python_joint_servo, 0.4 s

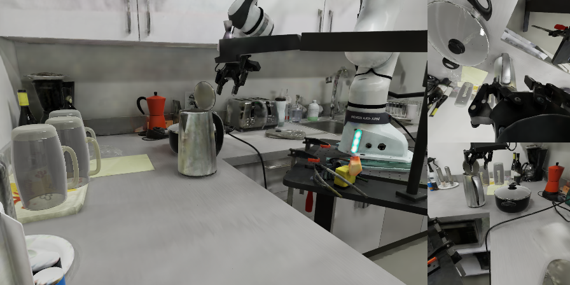R joints -16 -3 15 -140 39 135 -108, 485 75 275, 7 43 -90, -99 17 1, 71. Camera -43 1047 373, 50 -83 -26, -86 -51 0
arm.servo_j([-0.274, -0.058, 0.269, -2.438, 0.685, 2.348, -1.893])
arm.gripper.move(0.071)

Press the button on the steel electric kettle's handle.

finish()
